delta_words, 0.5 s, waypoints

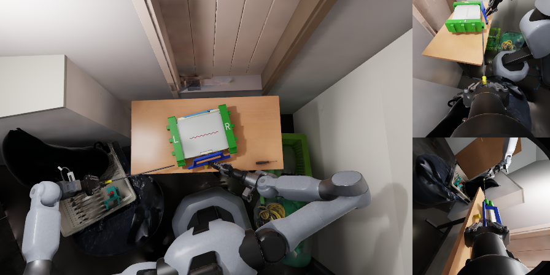R 12 1321 58, -89 27 38, -10 -91 41, 14. L -471 1313 -31, 48 87 12, 25 0 -97, 14. Camera 1363, 0 99 14, 100 0 0

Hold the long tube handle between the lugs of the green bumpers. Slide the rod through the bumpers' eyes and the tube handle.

R left 2 up 2 away 3 tipaway 1 cw 1 close 14 L right 1 away 1 cw 1 close 14
